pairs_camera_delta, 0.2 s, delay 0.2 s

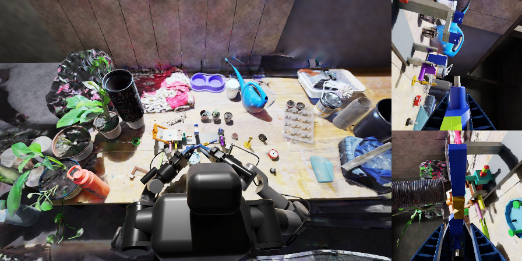R 32 98 1099, -72 -43 55, 18 64 75, 35. L -15 96 1110, 67 -64 38, -19 -64 -75, 20. Camera 1154, 1 -51 -86

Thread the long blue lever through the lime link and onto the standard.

R: position x=-11 y=-6 z=+7 rotation rx=+0.1 ry=-0.1 rz=-0.1 grip=+1 | L: position x=+0 y=+0 z=+0 rotation rx=+0.0 ry=+0.0 rz=-0.1 grip=-20
